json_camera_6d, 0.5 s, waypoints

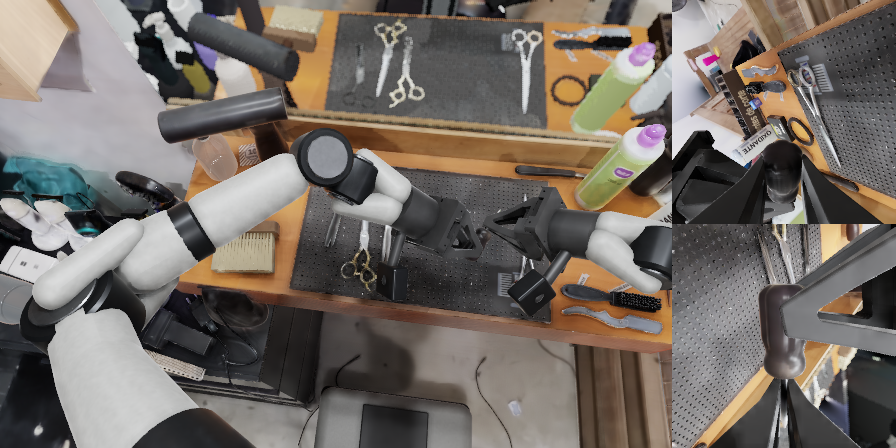R 216 -1 619, -62 -12 78, -60 -56 -57, 4. L 180 31 611, 79 42 45, -43 -16 89, 22. Camera 726, -7 -39 -92
{"right": {"position": [0.216, -0.001, 0.619], "rotation": [-0.501, 0.819, -0.279, -0.602, -0.562, -0.567], "gripper": 0.004}, "left": {"position": [0.180, 0.031, 0.611], "rotation": [-0.447, 0.893, -0.055, -0.425, -0.159, 0.891], "gripper": 0.022}}

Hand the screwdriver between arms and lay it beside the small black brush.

{"right": {"position": [0.217, -0.003, 0.620], "rotation": [-0.509, 0.816, -0.274, -0.601, -0.565, -0.565], "gripper": 0.000}, "left": {"position": [0.180, 0.031, 0.611], "rotation": [-0.448, 0.892, -0.054, -0.424, -0.159, 0.891], "gripper": 0.045}}
